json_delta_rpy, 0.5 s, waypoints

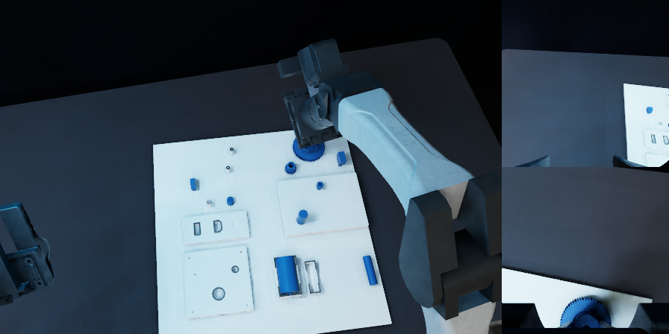R 509 -206 34, 42 4 -91, 9 -100 0, 30. L 339 247 244, 77 -1 -64, 0 -100 1, 73. Camera 152 -4 769, 41 -10 -91, -23 -97 0

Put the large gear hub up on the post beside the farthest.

{"right": {"position": {"x": -1.5, "y": 11.6, "z": 50.1}, "rotation": {"roll": 0.0, "pitch": -0.1, "yaw": 0.0}, "grip": 0.23}, "left": {"rotation": {"roll": 0.0, "pitch": 0.1, "yaw": 0.0}}}
